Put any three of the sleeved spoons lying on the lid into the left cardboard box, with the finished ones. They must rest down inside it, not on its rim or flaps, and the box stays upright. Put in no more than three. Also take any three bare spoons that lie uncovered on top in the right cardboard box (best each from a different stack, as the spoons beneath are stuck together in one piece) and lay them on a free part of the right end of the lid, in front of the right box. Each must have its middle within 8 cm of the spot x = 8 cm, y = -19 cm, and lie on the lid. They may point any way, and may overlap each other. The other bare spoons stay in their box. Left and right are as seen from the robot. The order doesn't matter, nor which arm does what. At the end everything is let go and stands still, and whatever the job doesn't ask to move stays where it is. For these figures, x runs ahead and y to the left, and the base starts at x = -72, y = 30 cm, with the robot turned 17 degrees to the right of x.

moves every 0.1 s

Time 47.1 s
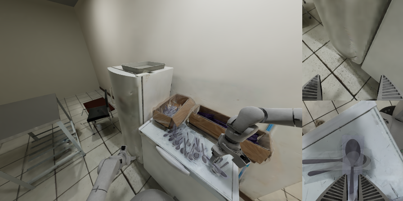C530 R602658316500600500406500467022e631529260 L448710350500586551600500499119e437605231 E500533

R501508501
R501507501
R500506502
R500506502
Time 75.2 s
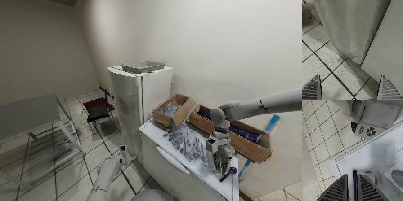C530 R600647300509589456467545583020e625518280 L448710350500586551600500499119e437605231 E500533

R498498498
R498498498498500498500
R498499498
R499499498499500498500
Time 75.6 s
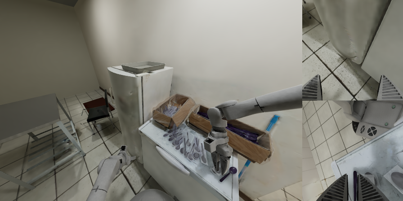C530 R599646300511588455467546582020e624517282 L448710350500586551600500499119e437605231 E500533

R499499498
R498498498499501498500
R498498498e494494510
R498499497499500498500e493493510
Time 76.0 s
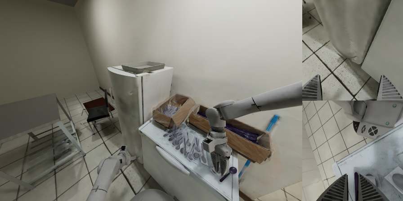C530 R598646299513588454469548582020e623516285 L448710350500586551600500499119e437605231 E500533

R499498500
R499499500499500498500
hold
R502500498
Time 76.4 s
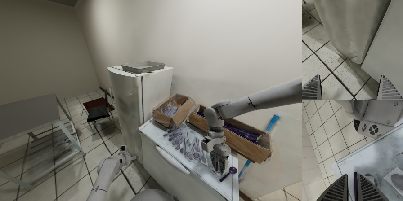C530 R597646300514587453469549582020e622515287 L448710350500586551600500499119e437605231 E500533

R501499498
hold
hold
hold
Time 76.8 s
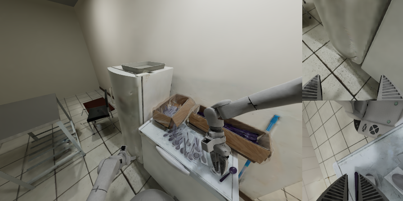C530 R598646299514587453469549582020e622515287 L448710350500586551600500499119e437605231 E500533

hold
R504499511503502499500e502500497
R513496540511507496500e505501491
R528488577522514493500e509503485
R546475601530521490500e512504478
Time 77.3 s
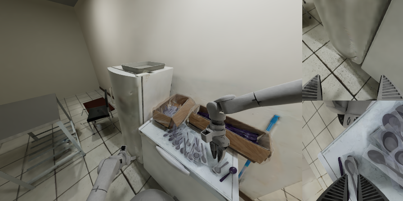C530 R606642320516594470485532593020e624516283 L448710350500586551600500499119e437605231 E500533

R563457610534528489500e513507475
R578441602535533489500e512509474
R586433581533535491500e511510474
R584435555528533493500e508511477
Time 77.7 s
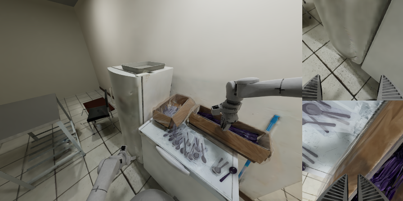C530 R637618358526596507530485594020e628519273 L448710350500586551600500499119e437605231 E500533

R571446532522527495500e506509482
R546467513513517497500e504506488
R520485505506507499500e502503495
R505496501
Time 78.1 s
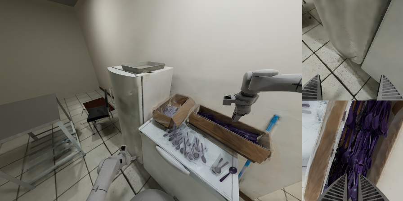C530 R652607364532593516548470582020e630522269 L448710350500586551600500499119e437605231 E500533

R502499501
R501499501
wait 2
R504505502499500501500
R507510502
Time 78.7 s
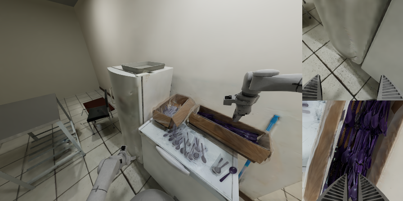C530 R654608364532594516549470582020e629521270 L448710350500586551600500499119e437605231 E500533

R507512502498500502500
R505513502497500503500e497491508
R506512503498499502500e497489509
R507506507499499502500
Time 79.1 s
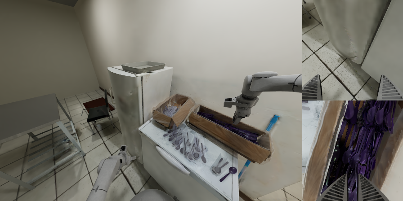C530 R657613364528595512550475583020e628520272 L448710350500586551600500499119e437605231 E500533

R506507506
R507512503498499502500
R505513502497499503500
R506513502497499503500
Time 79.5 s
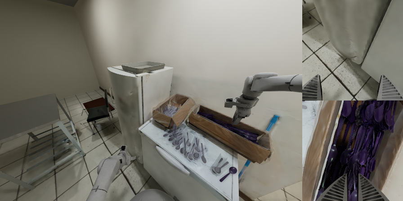C530 R660617366525596510551478583020e627520276 L448710350500586551600500499119e437605231 E500533

R505514501497499503500e495498512
R505514501498500502500e495498512
R507510505498499501500
R506512503498499502500
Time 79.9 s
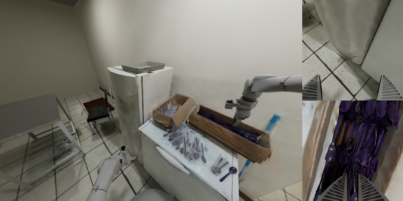C530 R663622367522597507551482584020e625521281 L448710350500586551600500499119e437605231 E500533

R505513502498499503500
R505514501497500503500
R505514501497500503500
R505515501497499503500
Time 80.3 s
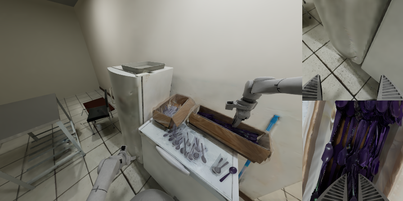C530 R665627368518598505553486584020e623525285 L448710350500586551600500499119e437605231 E500533

R504515500498499502500
R502516500
R500516501
R499515502
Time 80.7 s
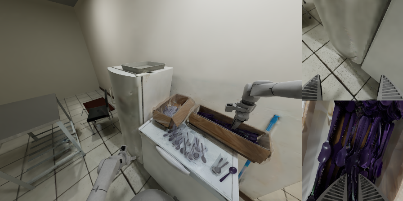C530 R667632368517598503553488584020e621529289 L448710350500586551600500499119e437605231 E500533

R499514501
R498512501
R498509501e495504507
R498507502e495503507
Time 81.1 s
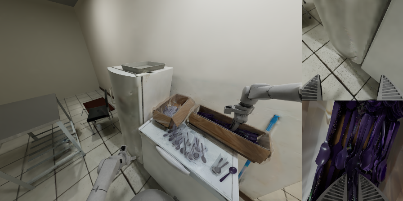C530 R667637368517599503553488584020e620531290 L449710350500586551600500499119e437605231 E500533

R499505503e495505507
R499507502
R498505502499499501495e496504505
R497502501499499501495
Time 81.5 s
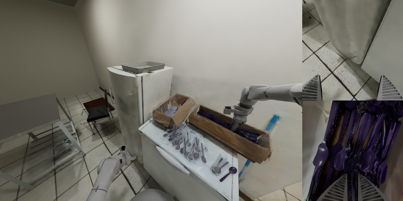C530 R667638369517599503553489584017e619532291 L449710350500586551600500499119e437605231 E500533

R498500501500499500494
R498500501500499501494
R500500501500500500495
R498501501500500500495
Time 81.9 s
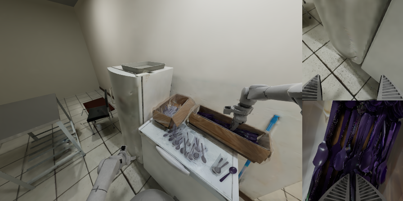C530 R667638369516599503552489585009e619532292 L449710350500586551600500499119e437605231 E500533

R498501500500500500495
R500499500500500500495
R501499500500500500507
hold
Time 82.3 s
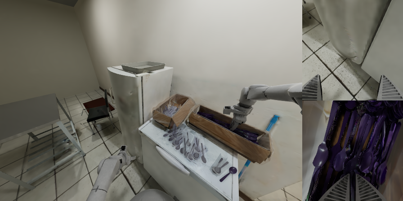C530 R667638369517599503552489585009e619532292 L449710350500586551600500499119e437605231 E500533

R499496499
R498492499
R499488499
R501485498
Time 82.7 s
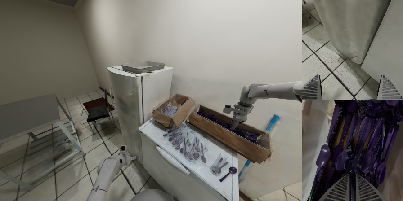C530 R666635369516599503552489585009e619530291 L449710350500586551600500499119e437605231 E500533

R501484498
R500484497
R500490498
R499490497501501498500
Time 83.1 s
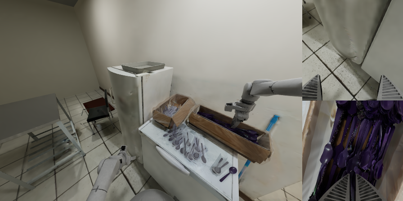C530 R665631368516599503552489585009e621526289 L448710350500586551600500499119e437605231 E500533

R498489494501501497500
R498490499
R498490498501501498500
R498489494501502496500
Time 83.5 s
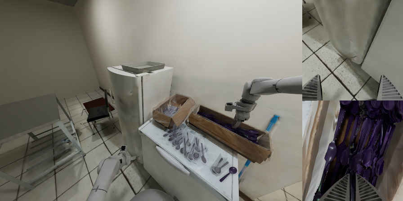C530 R664627365520598503553487584009e623521285 L448710350500586551600500499119e437605231 E500533

R498491497
R497490498501501498500
R497489494501501496500
R498492497501500497500
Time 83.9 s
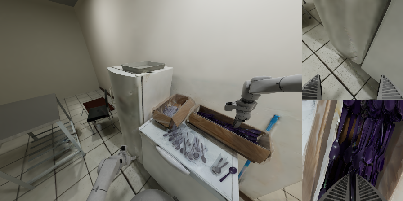C530 R662624363523597504553484583009e625518282 L448710350500586551600500499119e437605231 E500533

R497491498501501497500
R498489494501501496500
R498491497
R497491498502501498500
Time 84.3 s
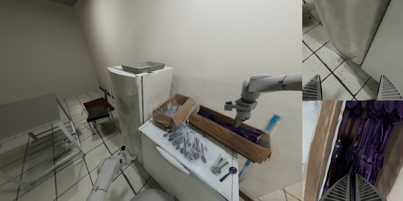C530 R661621362527596504553482583009e626515279 L448710350500586551600500499119e437605231 E500533

R497490494501502496500
R498492496501501497500
R498491498501500497500
R497489494501501496500
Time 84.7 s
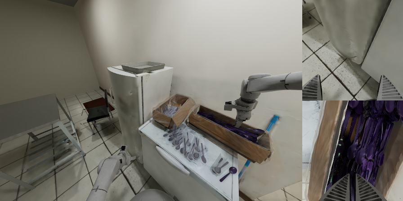C530 R659618359531595504554479582009e626514277 L448710350500586551600500499119e437605231 E500533

R498491497501501497500e503502494
R498491497501501497500e503504494
R496493491501502497500
R497494495
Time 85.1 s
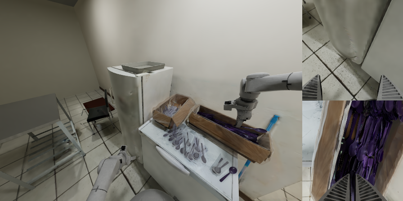C530 R657615357534594505554476581009e627514275 L448710350500586551600500499119e437605231 E500533

R498492497501501498500
R497489495501501496500
R498492497501501497500
R498491497501501497500
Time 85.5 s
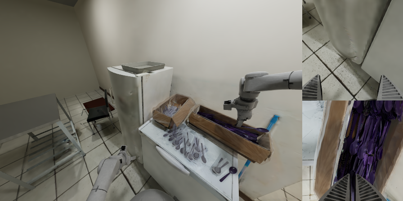C530 R656612355538593505554473580009e628512274 L448710350500586551600500499119e437605231 E500533

R497489494501501496500
R498492497501500497500
R500496501
R502498501
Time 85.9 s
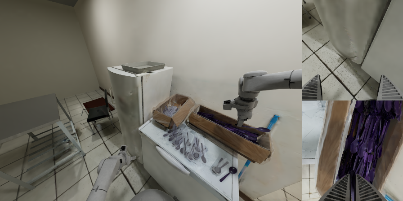C530 R655610354540591506554472579009e628512273 L448710350500586551600500499119e437605231 E500533

R502498500
R502499500
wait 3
R494506496498498500500e500501501
R474523486492492500500e498505506
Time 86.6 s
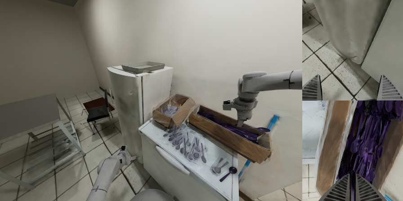C530 R653612353541591505551473581009e627512274 L449710350500586551600500499119e437605231 E500533

R450544468485484500500e497510512
R430561447478477500500e495516517
R417567428474473502500e494521520
R413566410473471504500e493525520
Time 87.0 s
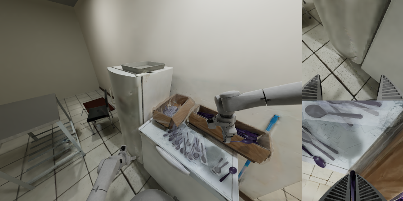C530 R624634332540591492521499598009e626518280 L448710350500586551600500499119e437605231 E500533

R418555401474472506500e493527517
R428540403477475507500e493527514
R445526418482481506500e494523510
R466514445488488504500e496516506
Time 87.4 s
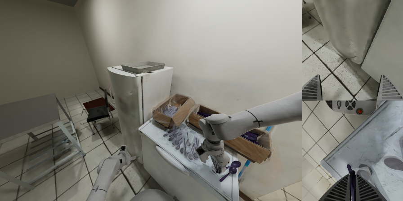C530 R598649299537591479489527596009e623527285 L448710350500586551600500499119e437605231 E500533

R487505475494495502500e498507502
R497501493
hold
R499500498
R499500498
R499500498
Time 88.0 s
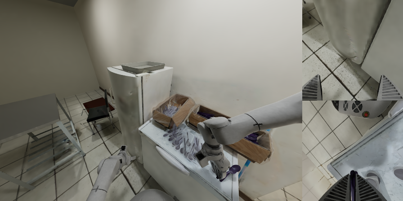C530 R596649295537590477486530594009e623529285 L448710350500586551600500499119e437605231 E500533

hold
hold
hold
R500504499503501502500
R500508498506502504500
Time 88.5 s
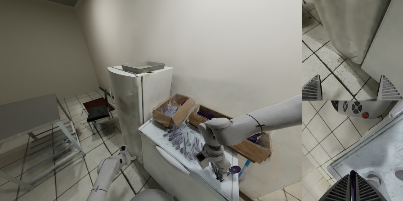C530 R596651294535591479486528595009e624529282 L448710350500586551600500499119e437605231 E500533

R499510499508502506500
R499511500510503507500
R497510501510503507500
R496509503509503507500e509498467
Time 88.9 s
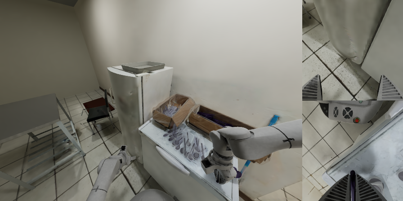C530 R596656292526596488487515598009e630531268 L448710350500586551600500499119e437605231 E500533

R496508505506502505500e505497481
R496505509505501503500
R499508503
R500508502
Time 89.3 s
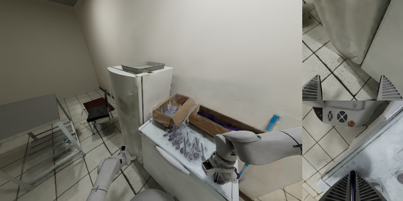C530 R595659294523597493488510599009e631531263 L448710350500586551600500499119e437605231 E500533

R500505501501499500514
R500502500500499500513
R499501500500500500508
hold
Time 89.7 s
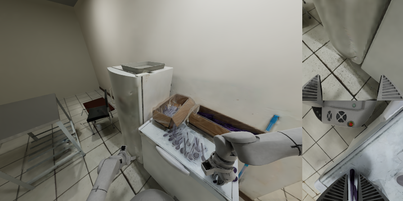C530 R595660294522597493487510599020e631531264 L448710350500586551600500499119e437605231 E500533

hold
hold
R501493501
R501488501
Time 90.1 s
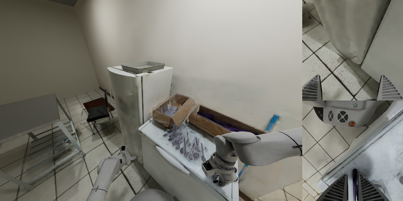C530 R595659293523597492488511599020e631531264 L448710350500586551600500499119e437605231 E500533

R500484505499499498500
R499484506497499497500
R501486501492498494500
R502488499488497491500e482494553
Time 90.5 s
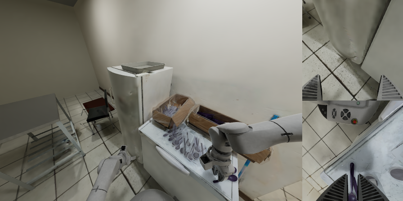C530 R595652296528595486487518598020e628528273 L448710350500586551600500499119e437605231 E500533

R504492497488497491500e479494551
R504493497490497492500
R502496500495498496500
hold
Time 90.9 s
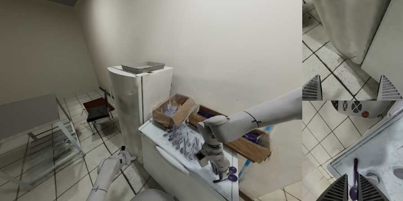C530 R596649296536590478486529595020e622527287 L448710350500586551600500499119e437605231 E500533

R500501498
R500500498
R499500498
hold
hold
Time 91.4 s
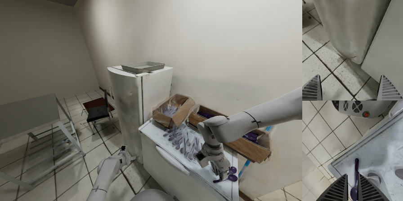C530 R596649295537590477486530595020e622527287 L448710350500586551600500499119e437605231 E500533

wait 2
R500500506501501500500e500500500
R502500524505504500500e500502500
R505498548510509500500e501503499
R510494569514514500500e501505498
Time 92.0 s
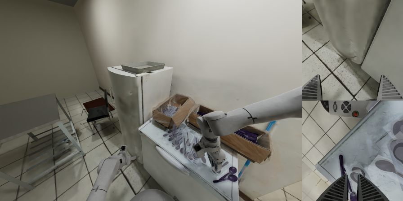C530 R596648310534592483494520598020e622527287 L448710350500586551600500499119e437605231 E500533

R517487583517519500500e501506498
R526479588518523501500e502505497
R537470589519526502500e502505496
R547461585520528503500e503504495
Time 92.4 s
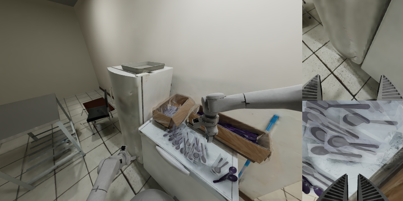C530 R607637348529596499526493596020e622529287 L448710350500586551600500499119e437605231 E500533

R555456574519529504500e503503494
R561453562518529505500e503503495
R563455548516528506500e503502495
R560460532513525506500e503501495
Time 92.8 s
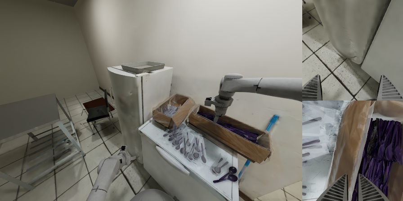C530 R630617374523596514562474574020e623530285 L448710350500586551600500499119e437605231 E500533

R553466520511521505500e503500496
R541475511508516504500e502500496
R526486505505510502500e501500498
R512496500501504501500e501501499
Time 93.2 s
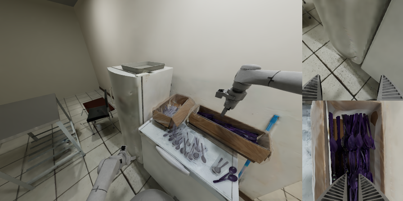C530 R643608379521596520576471558020e624530284 L448710350500586551600500499119e437605231 E500533

R505499498
R502500499
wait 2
R502499501
hold
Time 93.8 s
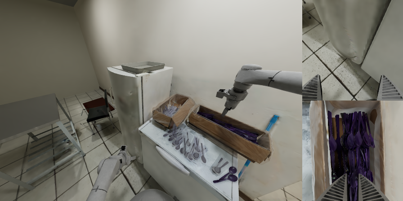C530 R644608378522596519576471558020e624530284 L448710350500586551600500499119e437605231 E500533

hold
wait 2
R501505502
R502511503
R502515503499499501500
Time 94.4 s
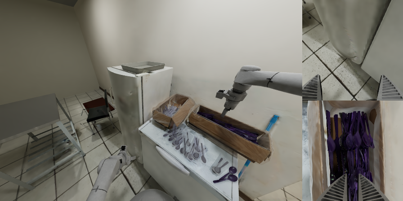C530 R645610379522596519576471558020e624531285 L448710350500586551600500499119e437605231 E500533

R502515503
R501514503
R501515503499500501500
R502515503e497499505
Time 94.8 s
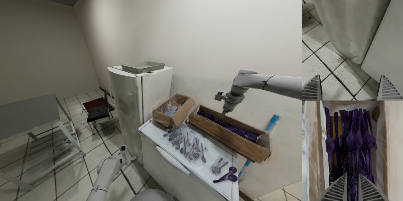C530 R646616380520596518576473559020e622533286 L448710350500586551600500499119e437605231 E500533

R502514504499500501500e497499505
R502508507
R502511506500499501500
R502515503
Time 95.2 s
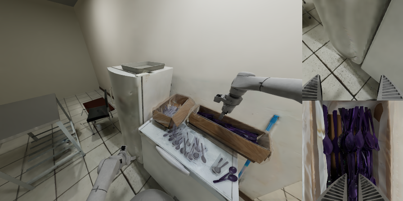C530 R647621383519596518576474559020e621534288 L448710350500586551600500499119e437605231 E500533

R502515503499500501500
R501514503499500502500
R501514504
R501515503499499501500
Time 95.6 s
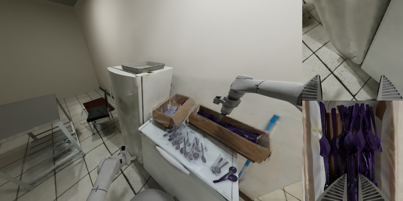C530 R648626384518597517576476560020e619536290 L448710350500586551600500499119e437605231 E500533

R501515503
R501514503499500501500
R501514504
R501515504499499501500
